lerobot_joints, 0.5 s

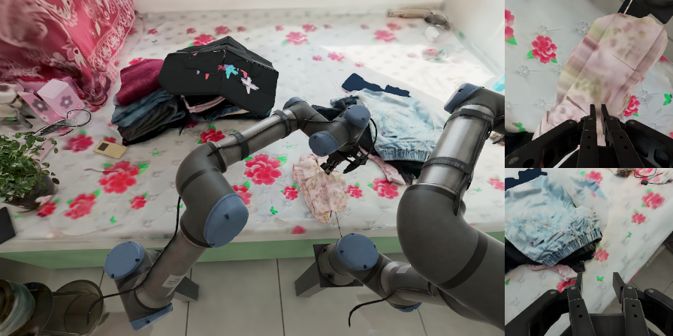R joints -131 -79 -98 -68 89 2, 297 -811 401, 31 -30 -90, -70 -72 0, 43. L joints -146 -134 -50 -87 90 89, 324 -356 178, 0 0 -100, -56 83 1, 9. Camera -186 -26 992, 55 -2 -84, -4 -100 0
{"right_j1.pos": -131.0, "right_j2.pos": -79.4, "right_j3.pos": -97.8, "right_j4.pos": -67.7, "right_j5.pos": 89.0, "right_j6.pos": 2.2, "right_grip.pos": 49, "left_j1.pos": -146.4, "left_j2.pos": -133.7, "left_j3.pos": -49.8, "left_j4.pos": -86.7, "left_j5.pos": 90.0, "left_j6.pos": 88.5, "left_grip.pos": 10}

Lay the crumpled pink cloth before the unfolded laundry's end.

{"right_j1.pos": -131.0, "right_j2.pos": -79.4, "right_j3.pos": -97.8, "right_j4.pos": -67.7, "right_j5.pos": 89.0, "right_j6.pos": 2.2, "right_grip.pos": 49, "left_j1.pos": -146.4, "left_j2.pos": -134.1, "left_j3.pos": -53.6, "left_j4.pos": -82.4, "left_j5.pos": 90.0, "left_j6.pos": 88.5, "left_grip.pos": 0}
